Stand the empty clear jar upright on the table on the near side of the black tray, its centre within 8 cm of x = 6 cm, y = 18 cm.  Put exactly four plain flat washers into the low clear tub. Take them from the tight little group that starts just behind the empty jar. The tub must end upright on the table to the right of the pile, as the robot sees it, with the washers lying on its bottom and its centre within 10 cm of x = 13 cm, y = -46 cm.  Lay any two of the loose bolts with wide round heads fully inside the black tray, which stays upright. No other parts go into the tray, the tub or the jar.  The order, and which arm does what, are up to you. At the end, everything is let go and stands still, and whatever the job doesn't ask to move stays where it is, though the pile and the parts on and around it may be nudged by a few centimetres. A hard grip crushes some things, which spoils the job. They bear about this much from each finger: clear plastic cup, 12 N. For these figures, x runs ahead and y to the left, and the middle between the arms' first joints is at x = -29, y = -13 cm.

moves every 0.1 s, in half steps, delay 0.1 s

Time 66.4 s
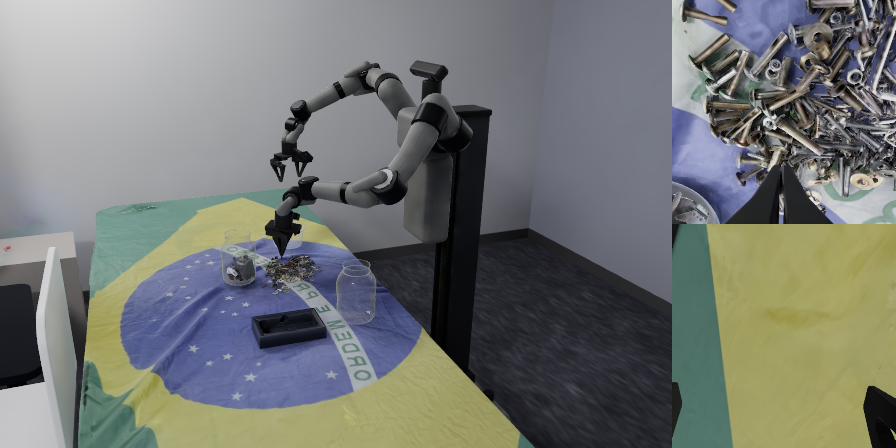C520 R455658813500600501430500429089e529564822 L456687706492600504597509475002e534616655

L493478617504510512500
L492478619504510512500
L491478616504508512500
L492480614504508512500
L492480614506508513500
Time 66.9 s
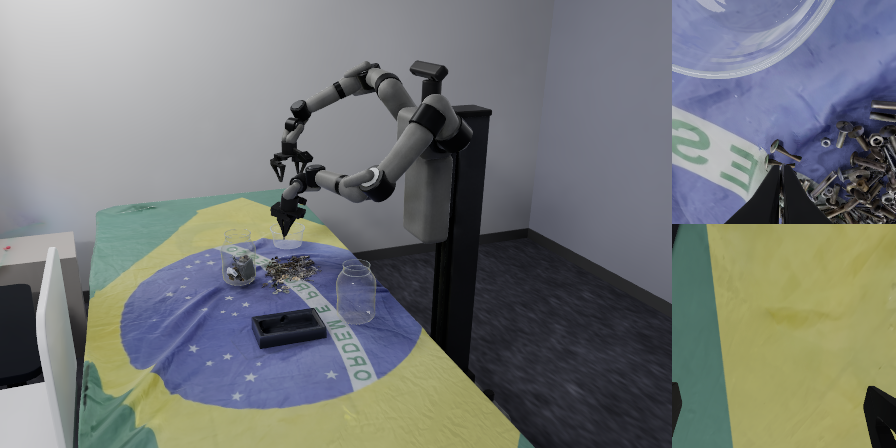C520 R455658813500600501430500429089e529564822 L456683735484598508592518465002e527619669

L494478615506508513500e484514573
L491486599505506510500
L494494585505506508500
L487520553502502507500
L484540532
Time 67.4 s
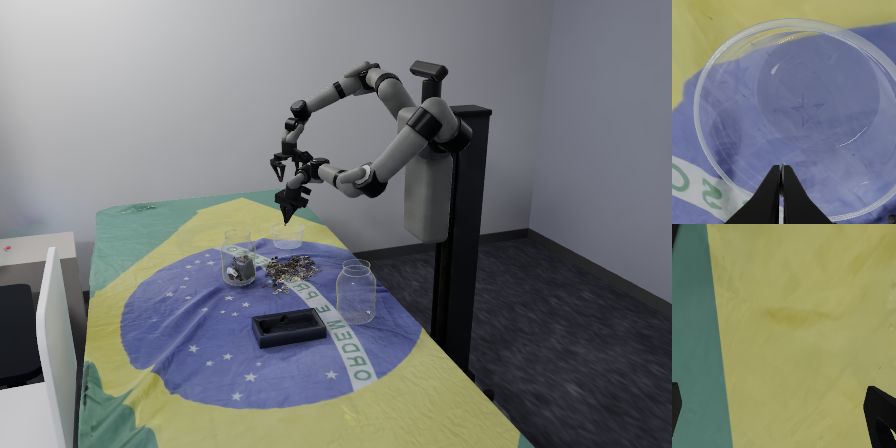C520 R455658813500600501430500429089e529564822 L455681760476596512587527459002e524621685

L484554515
L483554511
L486536508
L488518508
L489502507
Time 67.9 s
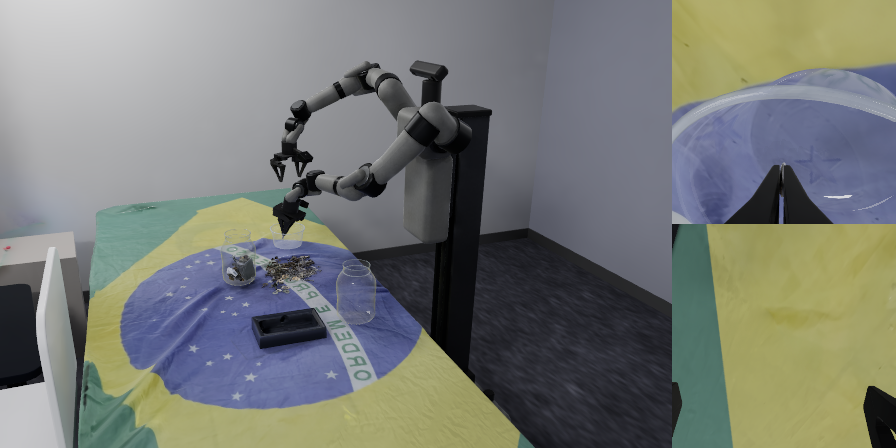C520 R455658813500600501430500429089e529564822 L452694763476597511587526459002e524624694

L492496504
L494496498
L492498497
L493498495
L492498497
L496498499
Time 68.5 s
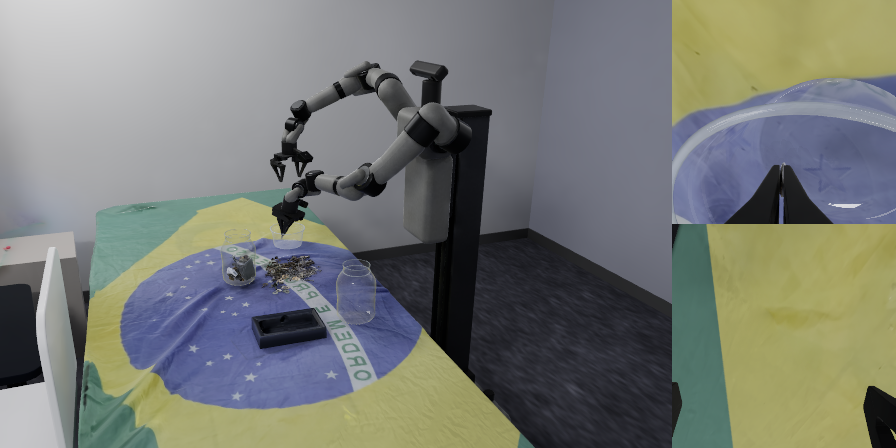C520 R455658813500600501430500429089e529564822 L451694764476596512587527459002e524624695

hold
hold
hold
L499500497500500500515
L499500497500500500515
L498500499500500500508
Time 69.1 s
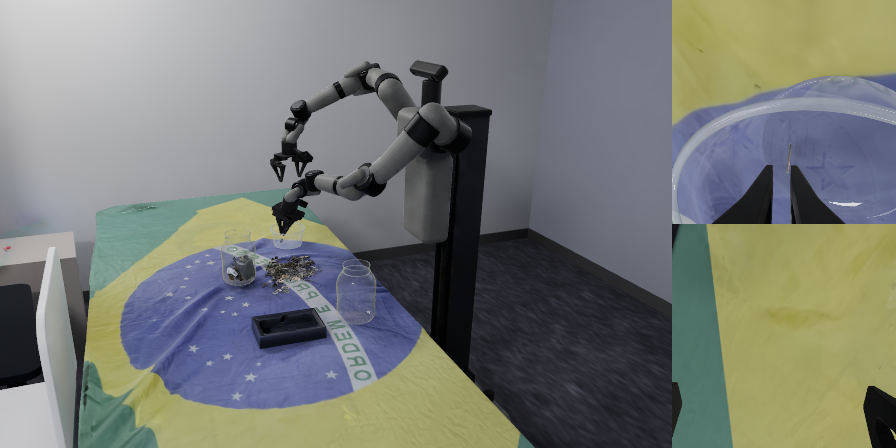C520 R455658813500600501430500429089e529564822 L451694764475596512587527460012e524624695

hold
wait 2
L505488498
L508476496
L514450490
L521436482
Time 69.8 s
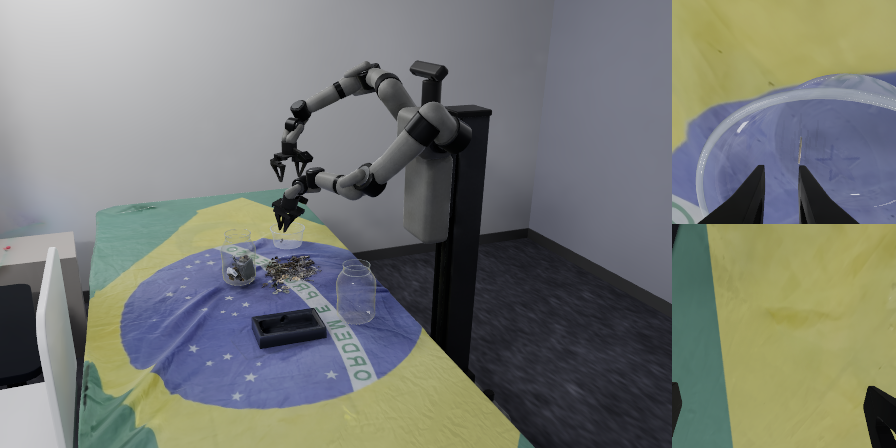C520 R455658813500600501430500429089e529564822 L451689765474596514586529459016e524623693

L516448461498496495500
L512470445496492494500
L508500409495486490500
L504518384496482488500
L501526370495480485500
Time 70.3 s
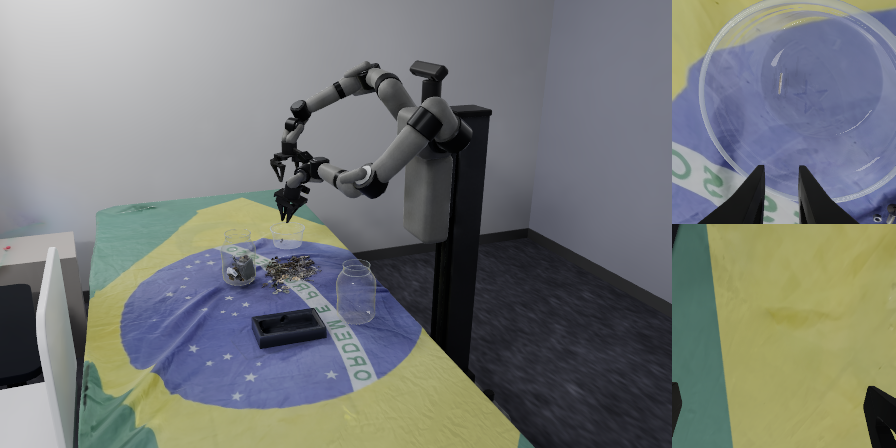C520 R455658813500600501430500429089e529564822 L454679753476596512589527463016e524621680

L503526371493482485500
L503520375495482485500
L503518375497482486500
L505520376497484486500
L505520376495484485500
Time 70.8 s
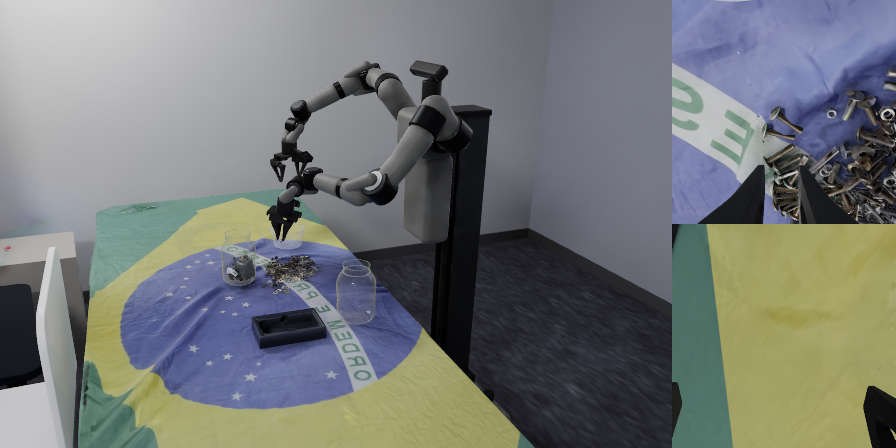C520 R455658813500600501430500429089e529564822 L453684722485599506596516478016e530620664

L506520379495484485500
L506516381497484486500
L508518381497484486500
L508520381497484486500
L508522403497488486500
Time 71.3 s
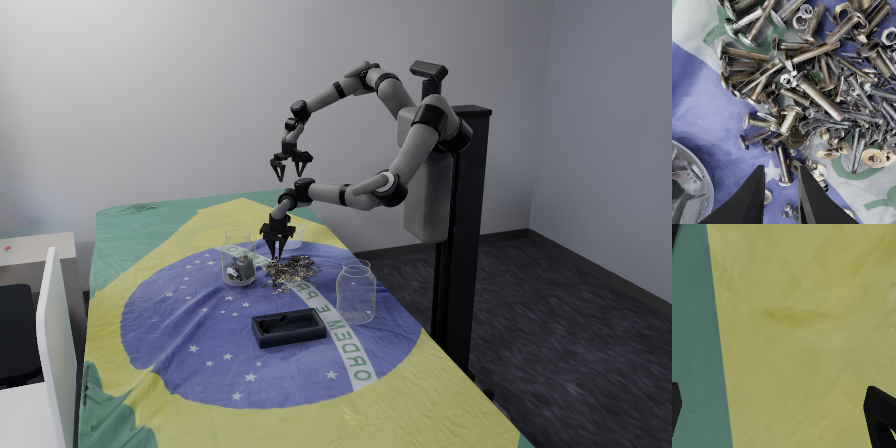C520 R455658813500600501430500429089e529564822 L452688693493600502599507491016e535618654

L507522424498490489500
L508524462499494491500
L506524485
L505516498
L504506508
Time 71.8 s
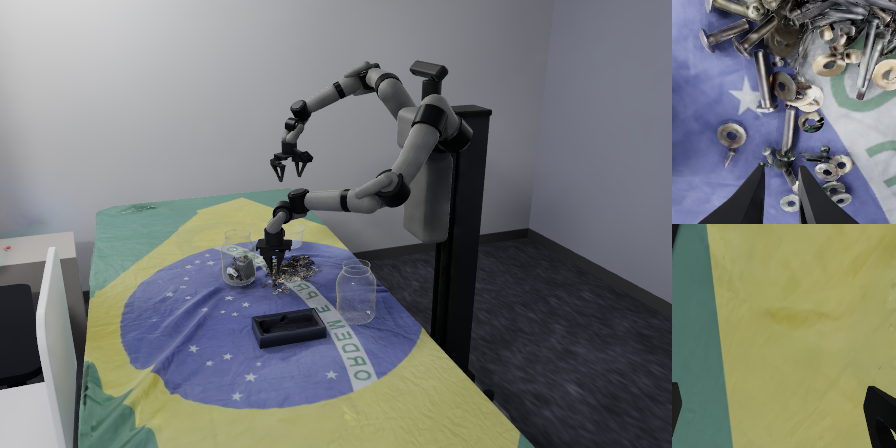C520 R455658813500600501430500429089e529564822 L453693678500600500600500497016e536617651

L502498507
L502498505
L503500503
L503500503
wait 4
L501512503500506500500
L504522501500514500500
L504528501500512500500
L501532498500506500500
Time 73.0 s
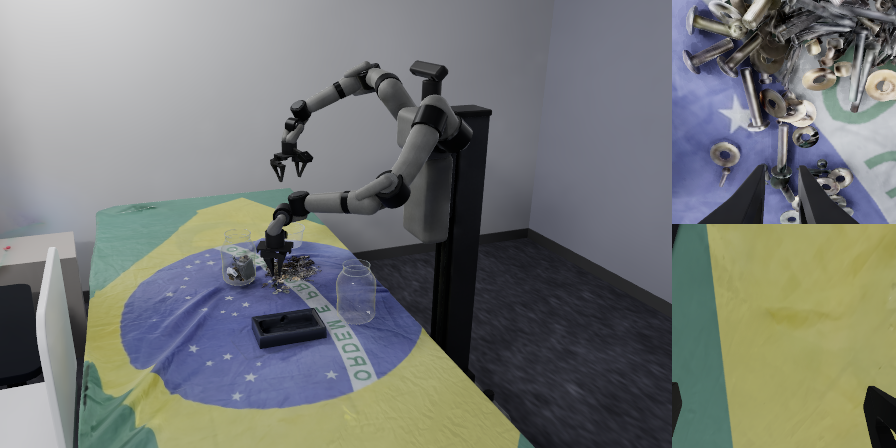C520 R455658813500600501430500429089e529564822 L454696679500600501600500491016e536618652

L497528501
L497522503
L495510502501500503484
L496504500499500502484
hold
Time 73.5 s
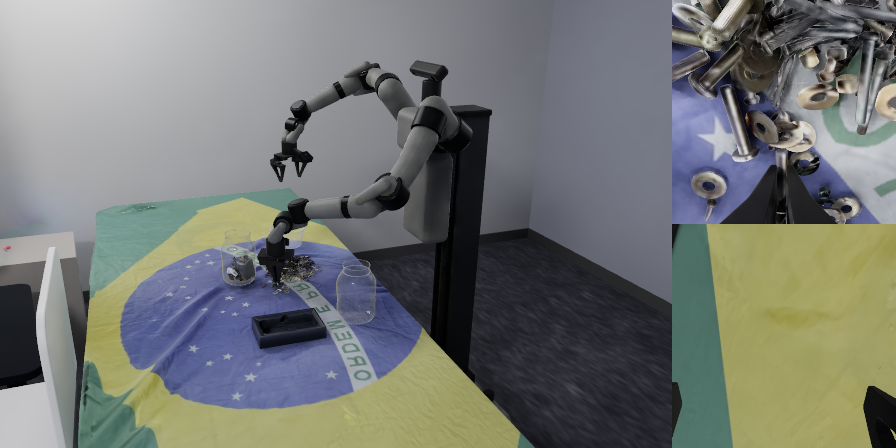C520 R455658813500600501430500429089e529564822 L454701679501600501599499489004e536620653

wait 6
L499496497
L496492499
L496486499
L496484499
L497476497
L498472499
L502462482500498500496
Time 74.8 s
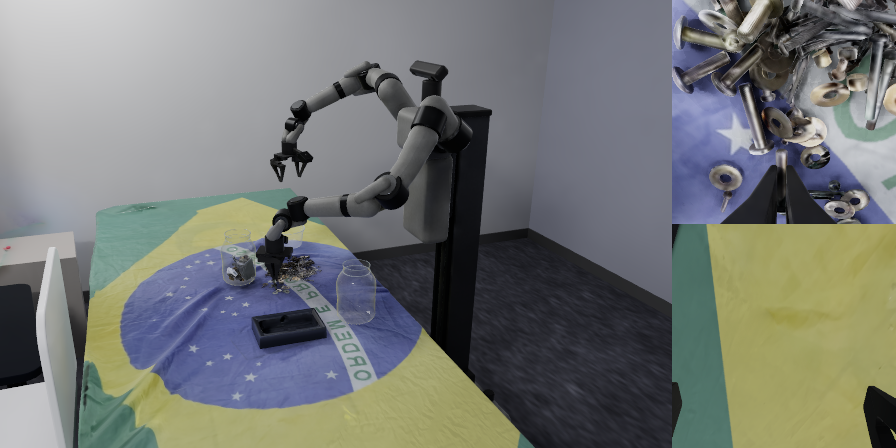C520 R455658813500600501430500429089e529564822 L452698680499600501599501488004e536619653

L508458460498492499496
L515460425498488499496
L519462403497486501497
L525476381496484500496
L525490379497486501496
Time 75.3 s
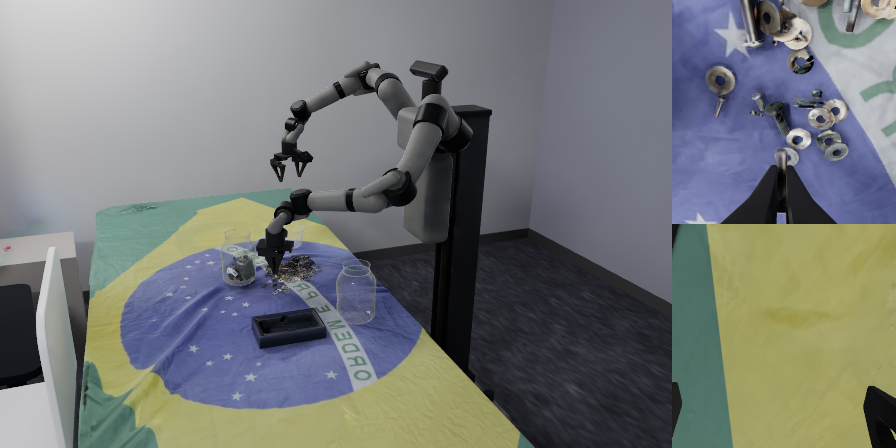C520 R455658813500600501430500429089e529564822 L455690667498600500600502495004e541614645

L526496384497488501496
L523496385497486503496
L526498388499488502496
L528502384499486502496
L528500383497486501496
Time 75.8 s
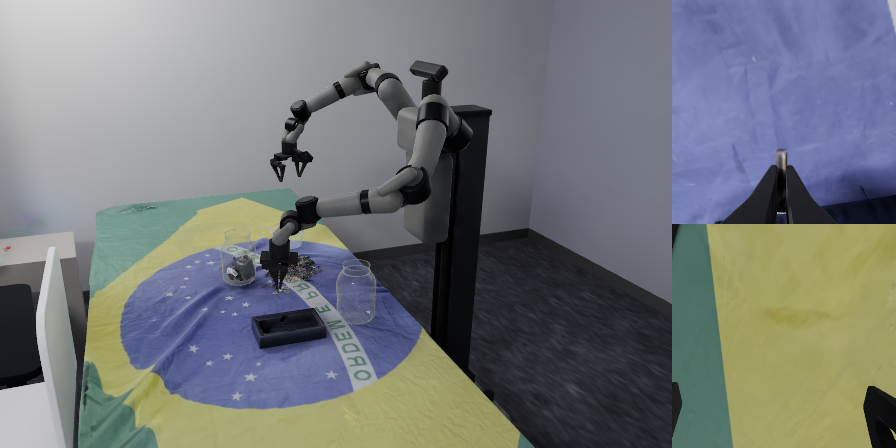C520 R455658813500600501430500429089e529564822 L459688639495600498600505505004e549610637

L527500386497488501496
L524498396499488502496
L522498399499488502496
L517514425499490502496e503514499
L511530447499494502496e493524508
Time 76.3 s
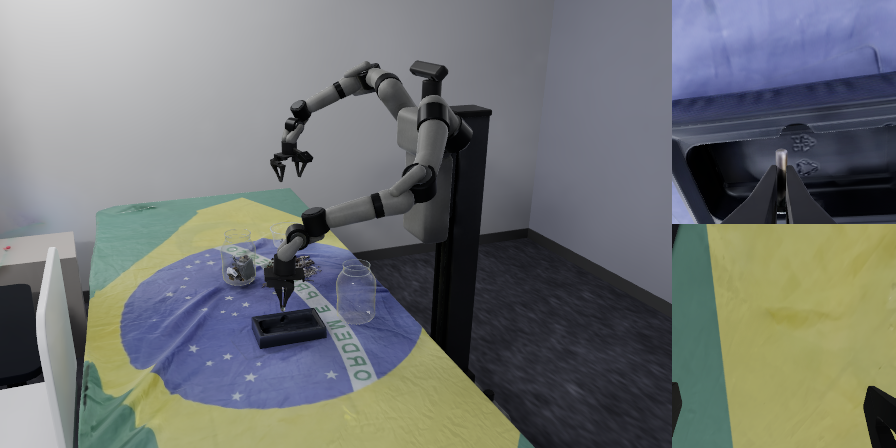C520 R455658813500600501430500429089e529564822 L464688611493600495598508516004e552608634

L508552479
L499560504
L491544512
L490526509
L493508502
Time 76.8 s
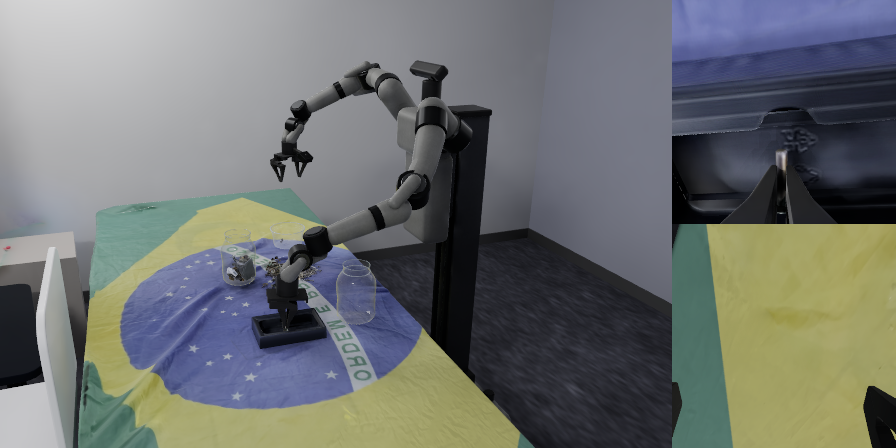C520 R455658813500600501430500429089e529564822 L466699606493600495598507517004e549614637

L496498500
L496494500
L497496501
L498496499
L499494497
L498496499
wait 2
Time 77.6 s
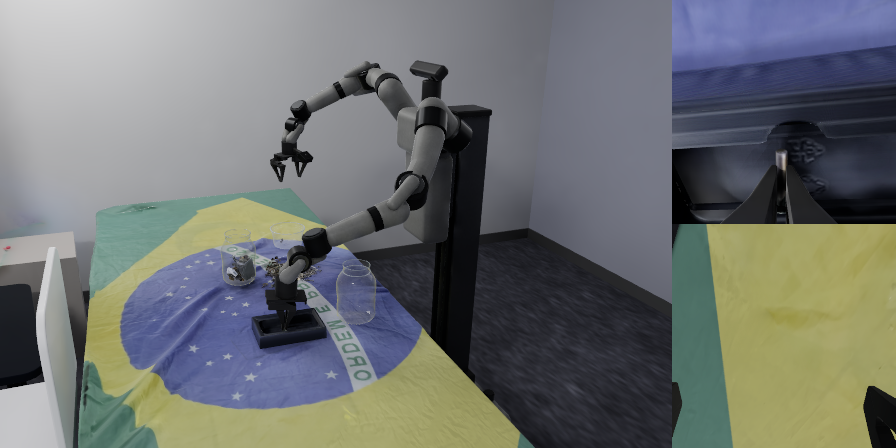C520 R455658813500600501430500429089e529564822 L465700606493600495598508517004e548614638

hold
L500500500501498498514
L501500498500498500512
L500498500500500500508
hold
hold
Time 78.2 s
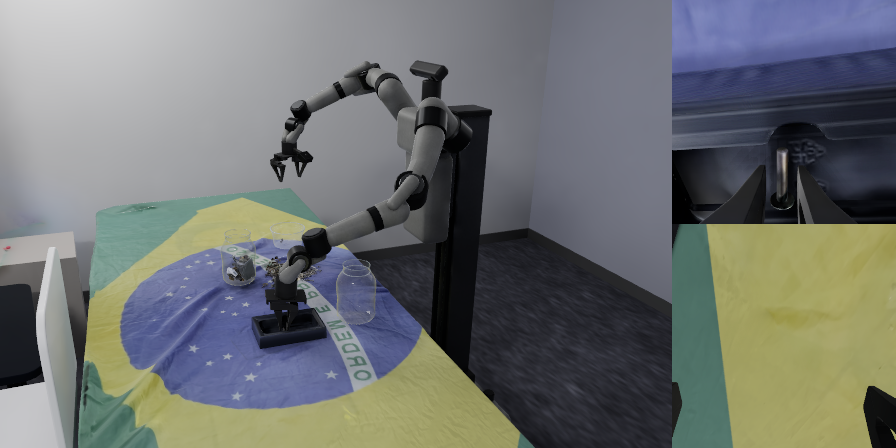C520 R455658813500600501430500429089e529564822 L465700606493600496598508517015e548614638

hold
L501488498
L503476499
L504450500
L509432499
L505438510
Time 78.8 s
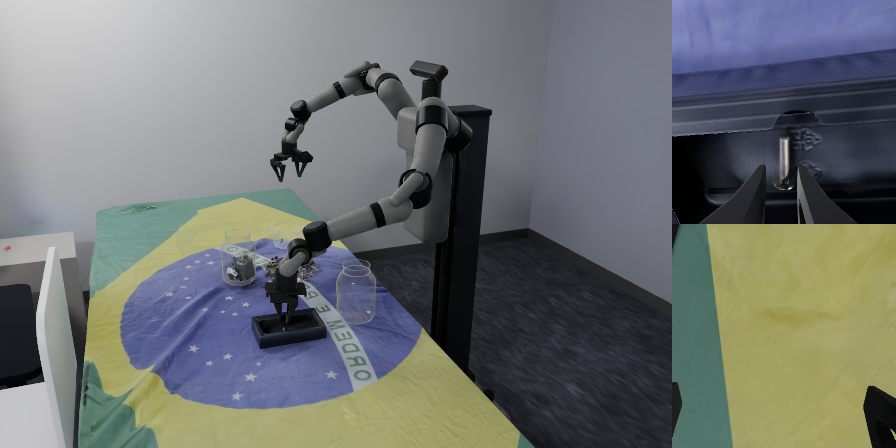C520 R455658813500600501430500429089e529564822 L465693608492600497598508517015e550612636

L502454524499496497500
L494484562501494496500
L489504588502494494500
L485512605504494495500
L479512616506494496500
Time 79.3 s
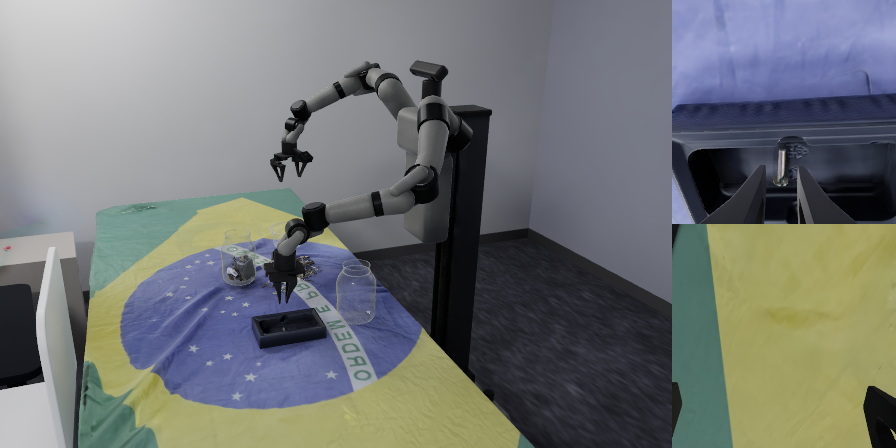C520 R455658813500600501430500429089e529564822 L463686620494600495597507523015e553609634

L475508621505494498500
L475510619503494497500e469532531
L476508617503496497500e465532536
L477512620506494496500
L481514615504494495500
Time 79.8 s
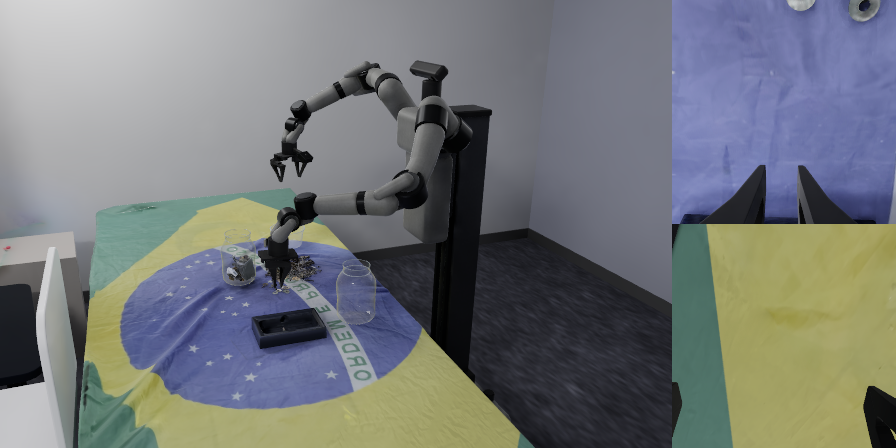C520 R455658813500600501430500429089e529564822 L458688648497600498595504530015e546614640

L479510614503496497500
L484512590503496497500
L486516572503496497500
L494522538
L501526522
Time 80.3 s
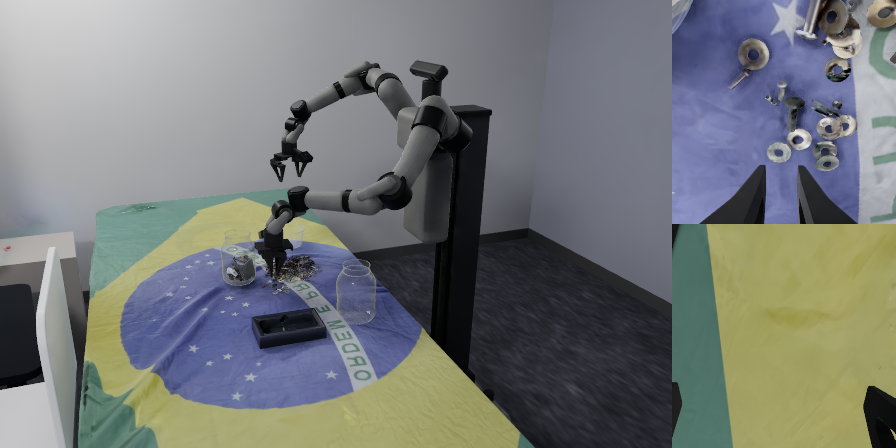C520 R455658813500600501430500429089e529564822 L453691670498600500594501534015e537618650

L504518508
L501508503
L499502504
L498500506
L499500504
L499500504
hold
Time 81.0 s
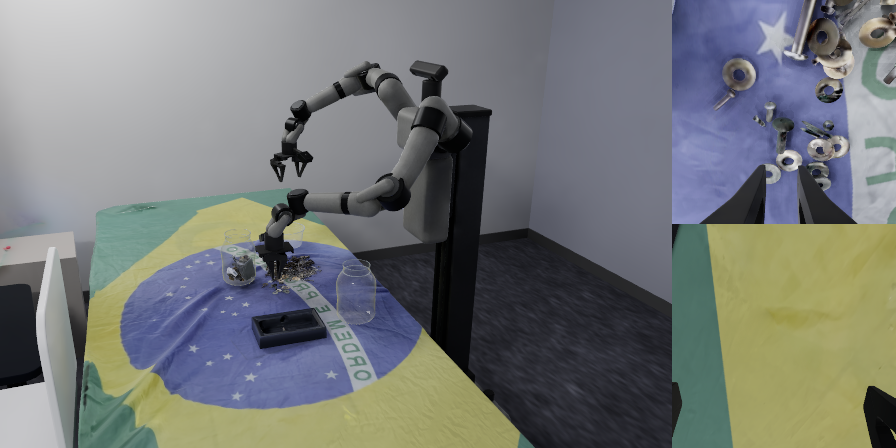C520 R455658813500600501430500429089e529564822 L454693671500600501594500535015e537620652

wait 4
L499512502500504500500
L497522501500508500500
L499528502500508500500
L500528500
L500524500
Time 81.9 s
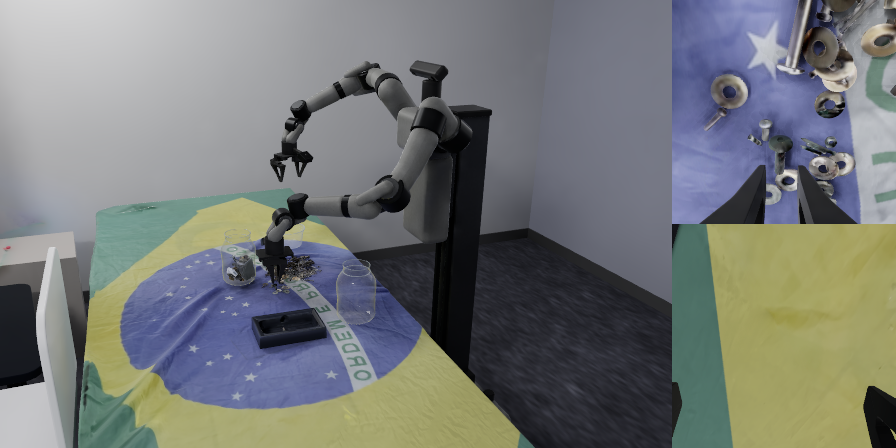C520 R455658813500600501430500429089e529564822 L454698672500600500595500531015e537622653

L497520501
L496510499502502501485
L496502499502502501485
L496498499
hold
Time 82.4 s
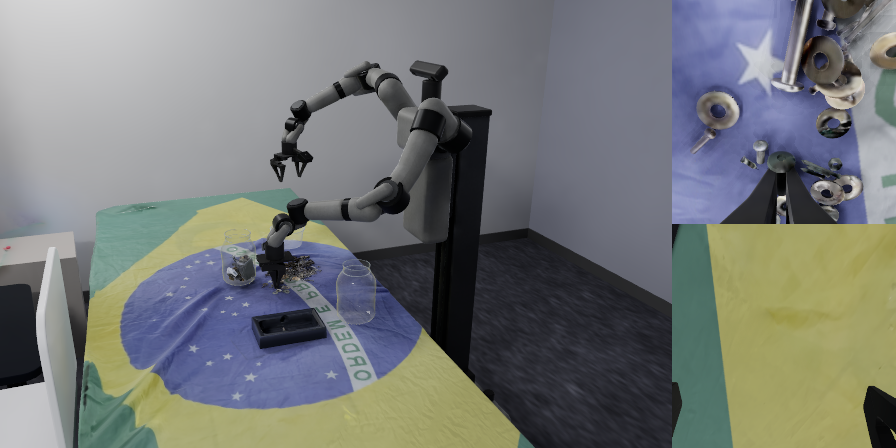C520 R455658813500600501430500429089e529564822 L454701672500600501596500529004e536623655

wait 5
L498494499
L498490499
L496486499
L496484499
L496476499
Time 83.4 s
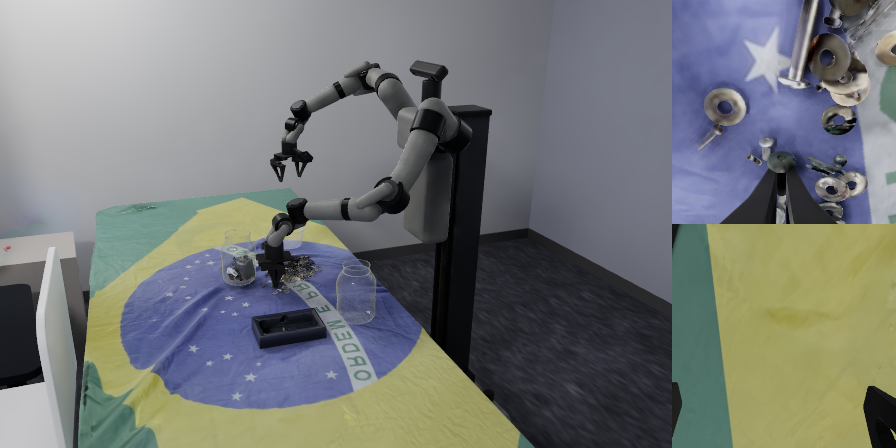C520 R455658813500600501430500429089e529564822 L453701672500600500596500529004e536623654

L500472500
L507464481
L514458462
L528460425497494497496
L537464401497494497496
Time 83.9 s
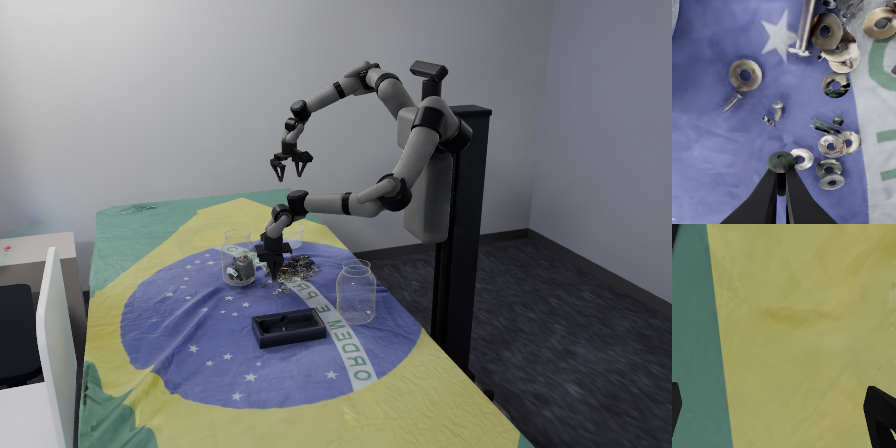C520 R455658813500600501430500429089e529564822 L453692669498600502596501528004e539619650

L542480381497494497496
L544492380
L545498384499496497496
L546502387
L544502386501496498496
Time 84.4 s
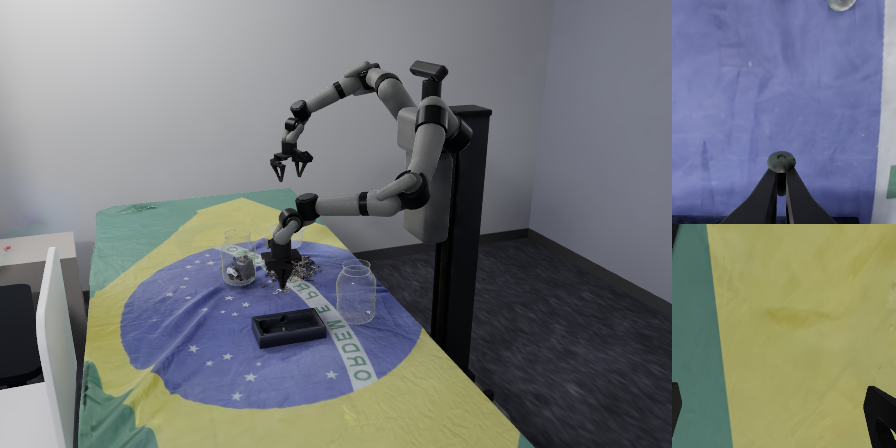C520 R455658813500600501430500429089e529564822 L462688642499600501595500531004e549614638

L544500386
L543502388498494499496
L543502394
L535516421
L527528439
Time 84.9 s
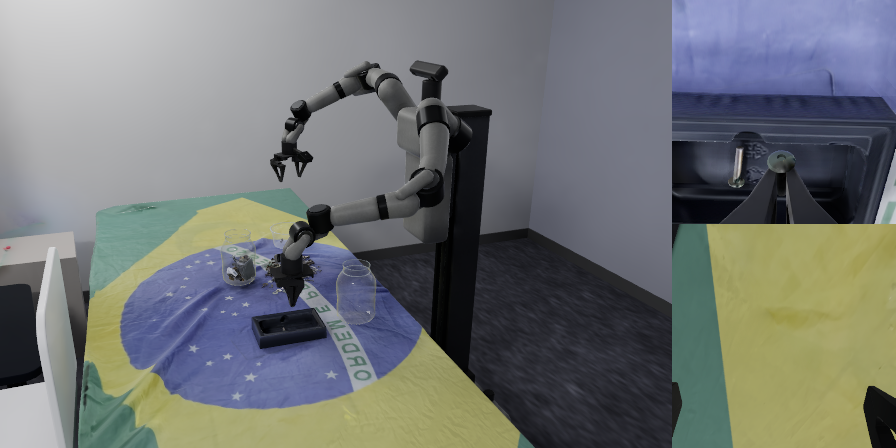C520 R455658813500600501430500429089e529564822 L471688615499600500594501533004e557611632

L515546471
L505558491
L498548510
L498532512
L497512503
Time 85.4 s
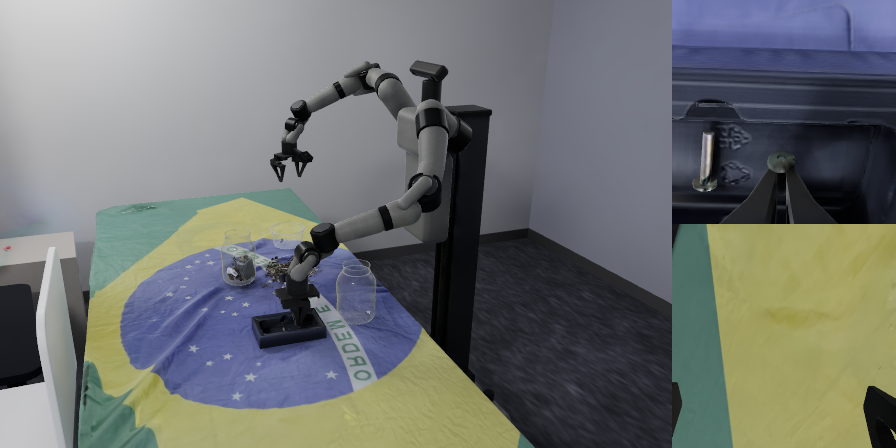C520 R455658813500600501430500429089e529564822 L474699609500600501594500534004e556614633

hold
L496498499
hold
L497496501
hold
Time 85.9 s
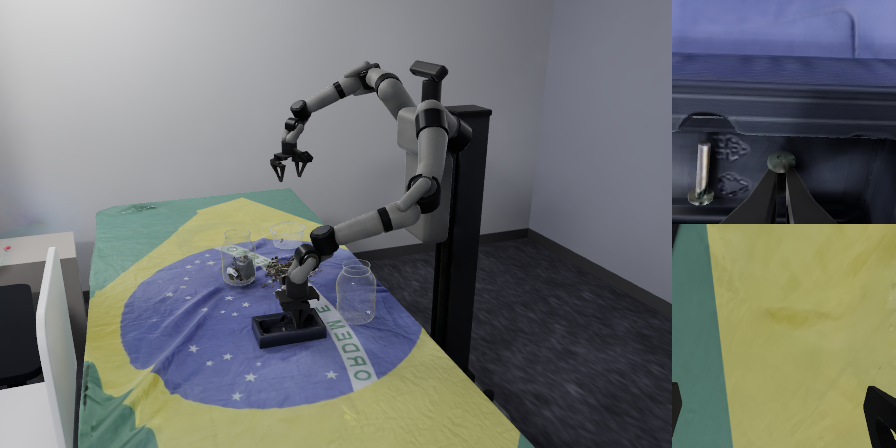C520 R455658813500600501430500429089e529564822 L474700609500600501594500534004e555615634

hold
L500500500500498500514
L500500500501498498513
L500500500500500500510
hold
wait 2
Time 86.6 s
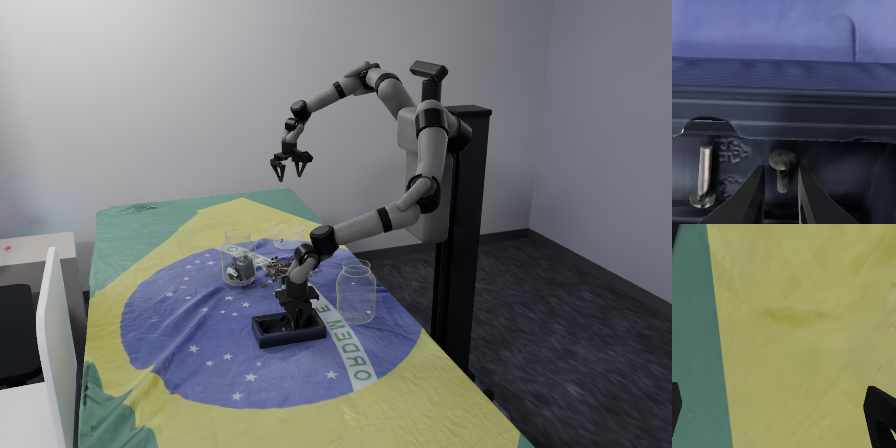C520 R455658813500600501430500429089e529564822 L474700609500600501594500534016e555615634

L501486498
L501472498
L501446496
L503428497
L498440512499504497500
L492462527499512497500
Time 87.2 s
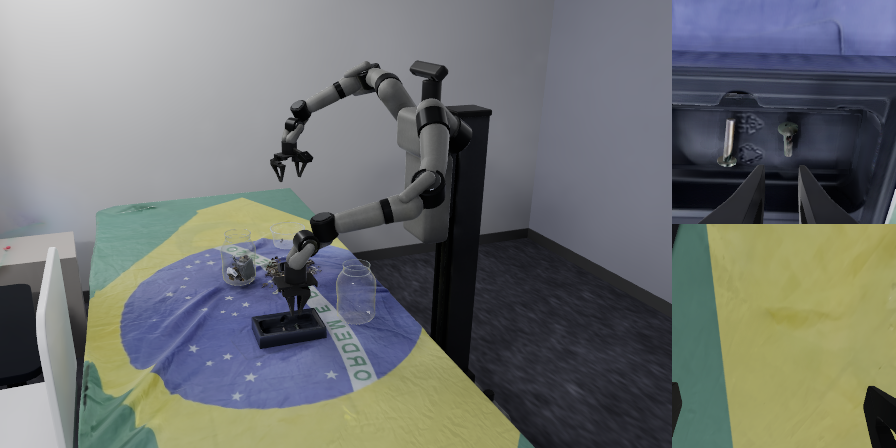C520 R455658813500600501430500429089e529564822 L472689610498600500594501533016e557611632

L484494567501524498500
L476512594501532496500
L463516612501540498505
L455514622503542499505
L455510622502542501505
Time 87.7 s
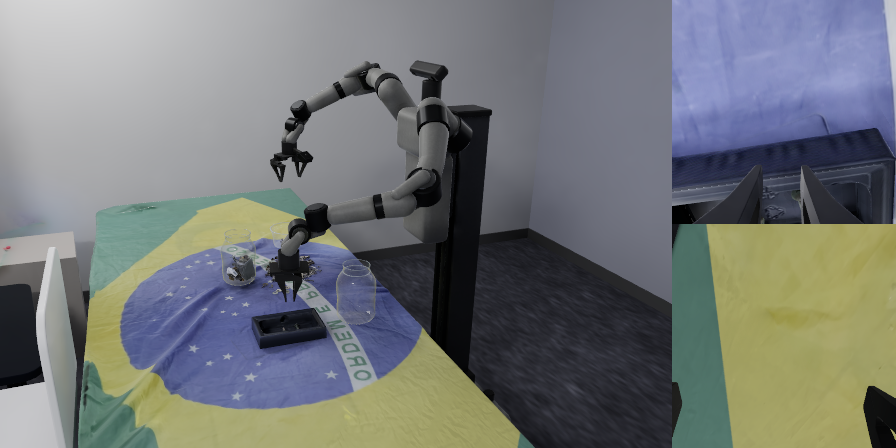C520 R455658813500600501430500429089e529564822 L467689629500600500600500510019e554611634

L458510619500542500500
L463514612501540498500
L462514610501538498500
L470516587500532500500
L477518573501526498500
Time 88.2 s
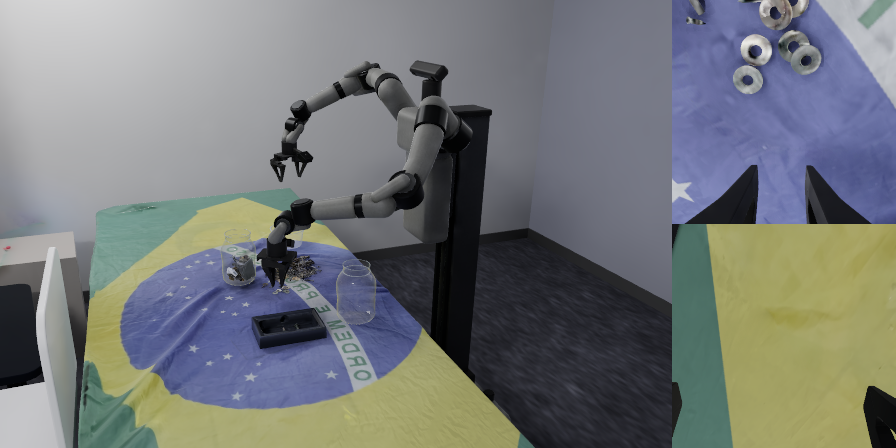C520 R455658813500600501430500429089e529564822 L456692657499600501597501475023e544615642

L488520538501514498500
L493520519500506500500
L500514506
L500508504
L502506505
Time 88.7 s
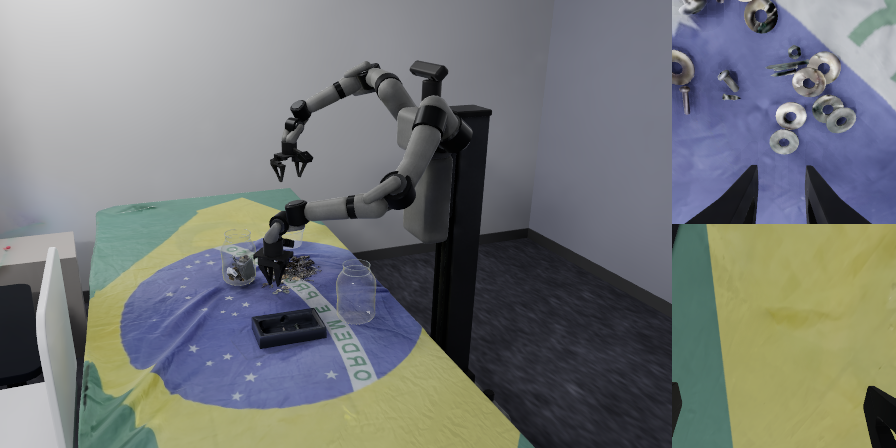C520 R455658813500600501430500429089e529564822 L454695664500600500594500467023e540617647

L502506505
L500504504
L500504504
L501504503
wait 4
L504510501
L506522502
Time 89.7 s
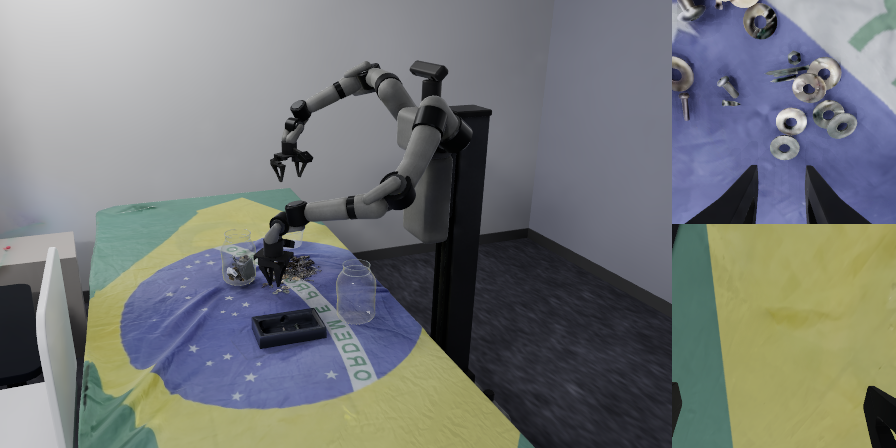C520 R455658813500600501430500429089e529564822 L454696664499600500594501466023e540617647

L508530501
L506530502
L499520502
L497512503
L499508502
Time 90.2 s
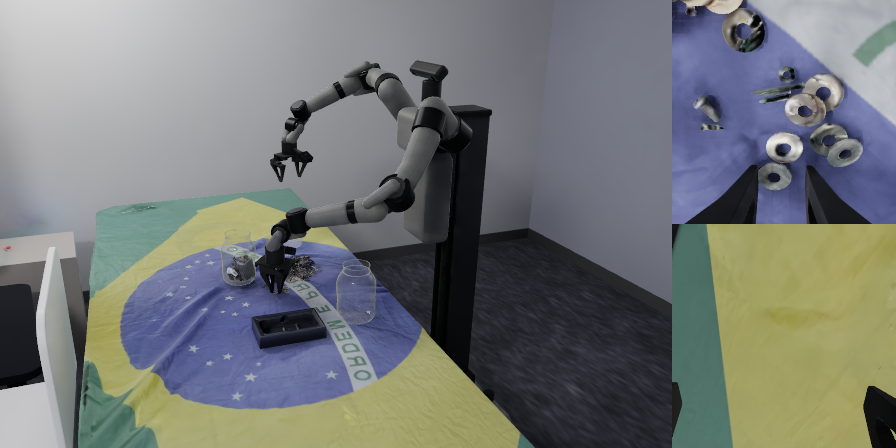C520 R455658813500600501430500429089e529564822 L454701664499600500594501466023e539619648

L504508501
L504508500501500498487
L504508500501500498487
L507508498499500497494
L510508497
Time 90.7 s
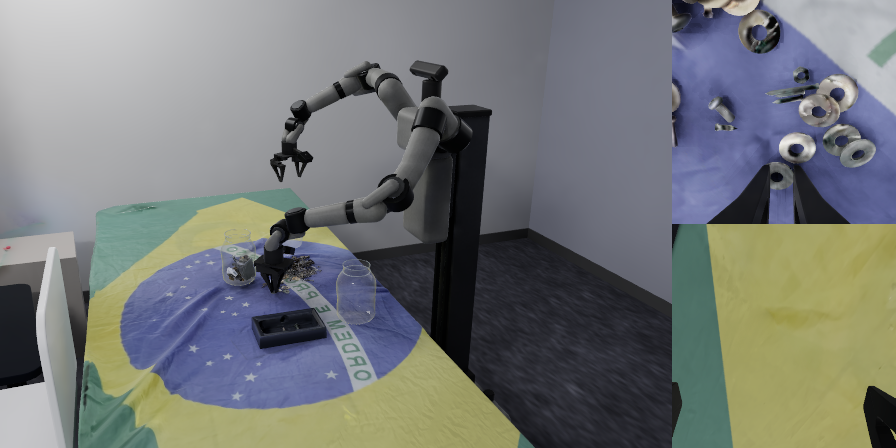C520 R455658813500600501430500429089e529564822 L453701665499600501594502466011e539619649

L507508498
L506506500
L506506500
L506506500
L504506501
L504506501
L506506500
L507506498
L506506502
L506506502
L506506502
L506506502
L506506502
L506504502
L506506502
L504500501
L501496503
L499492502501500498515
L497486501501500498515
L496480499502498501508
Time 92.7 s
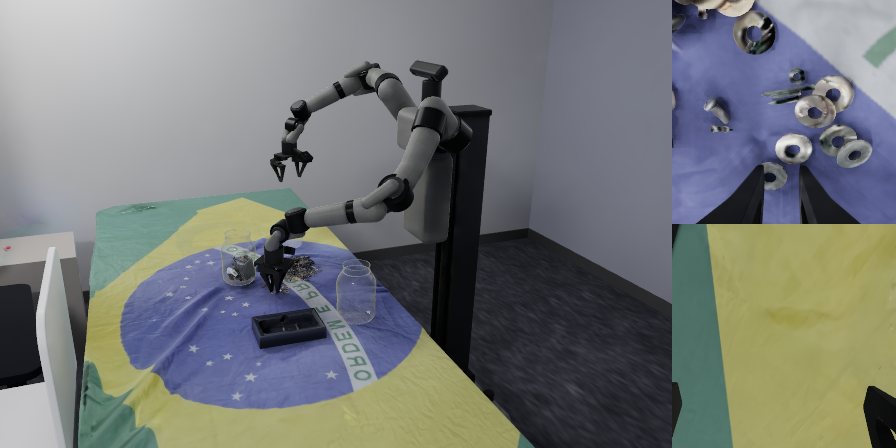C520 R455658813500600501430500429089e529564822 L454701665499600500594501465020e539619649

L494474498
L493476495
L490480492
L489484494
L491484495
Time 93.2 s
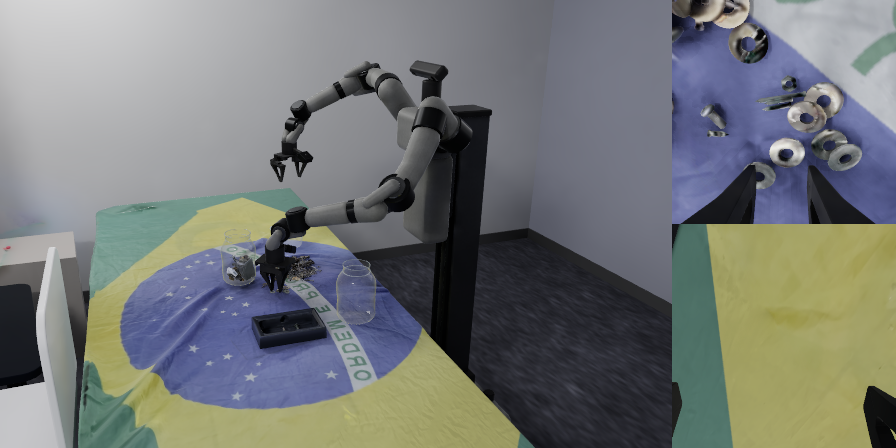C520 R455658813500600501430500429089e529564822 L455701665500600501594500466025e539619648

L489482494
L489482494
L491486495
L495490496
L497494497
L497496497
hold
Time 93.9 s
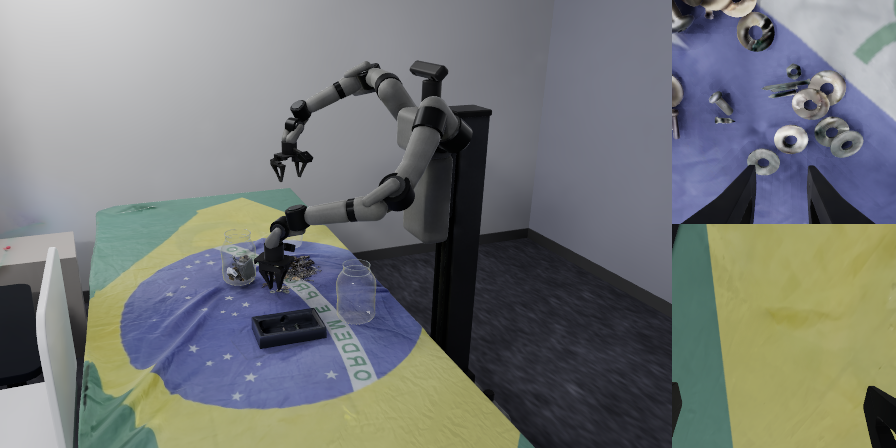C520 R455658813500600501430500429089e529564822 L454699665500600501594501466025e539618648

hold
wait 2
L499502504500514500500
L497504508500528500500
L495504509500544500500
L489502517501554503500
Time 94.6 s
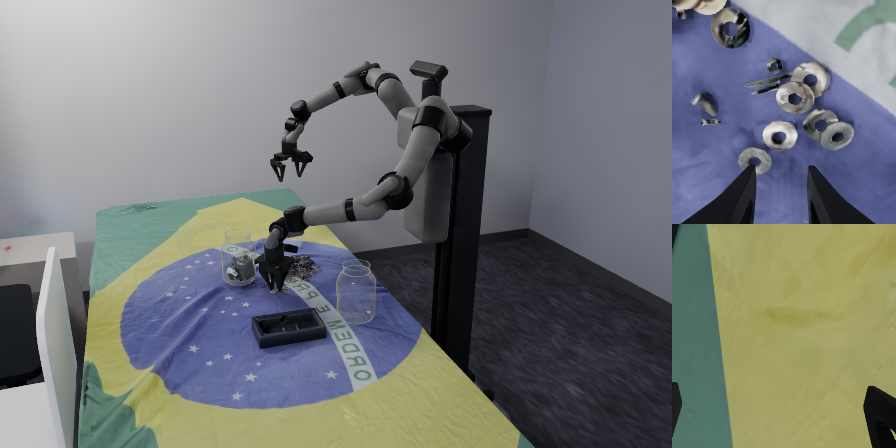C520 R455658813500600501430500429089e529564822 L455700664502600500589499454025e538618649

L487508517501536503500
L490514516501518503500
L493518514501508503500
L496516511
L499512508
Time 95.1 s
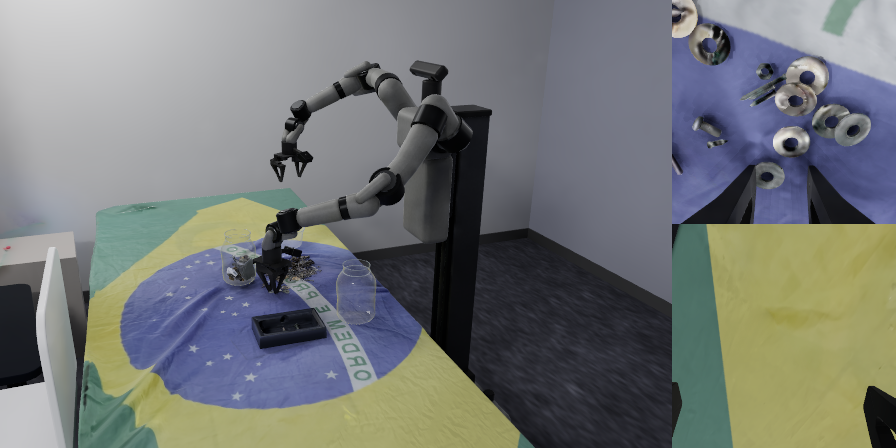C520 R455658813500600501430500429089e529564822 L452701665500600499578499437025e533616653

L504510508
L505510508503504499485
L505510508503504499485
L507510505503502499493
L508512503
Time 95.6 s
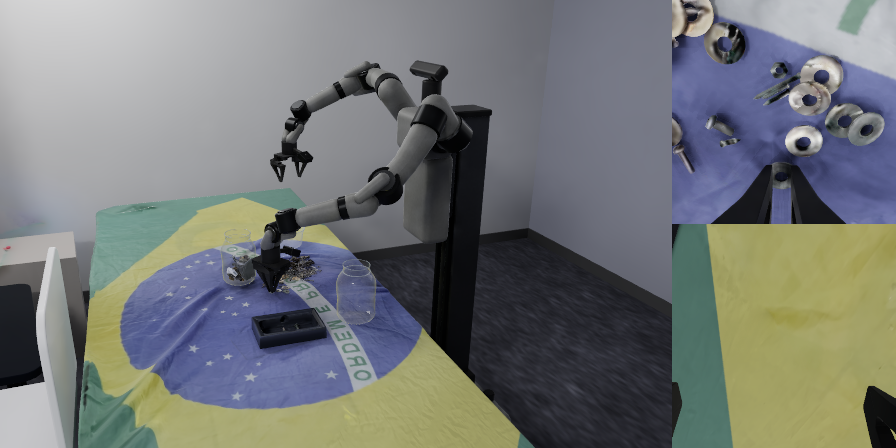C520 R455658813500600501430500429089e529564822 L451701665499600500577500437009e532616654

L507510505
L507510505
L506508502
L506508502
L508510503
L508510503
